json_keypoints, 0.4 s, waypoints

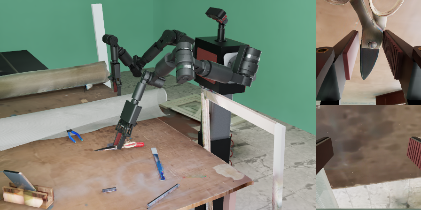R 428 -439 108, -4 -1 -100, 2 -100 1, 86. L 594 225 75, 44 12 -89, -24 97 1, 31. Camera 940 1736 842, -32 -88 -34, -94 34 0
{"right": {"points": [432.8, -436.9, 227.5, 427.2, -385.9, 106.8, 429.4, -491.5, 108.3]}, "left": {"points": [540.7, 210.3, 182.0, 587.4, 249.3, 75.5, 599.7, 199.9, 75.0]}}

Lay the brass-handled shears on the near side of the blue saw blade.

{"right": {"points": [432.1, -435.6, 225.6, 426.2, -384.6, 104.9, 428.4, -490.1, 106.4]}, "left": {"points": [514.7, 222.0, 248.6, 574.2, 259.4, 150.8, 582.2, 241.1, 150.7]}}
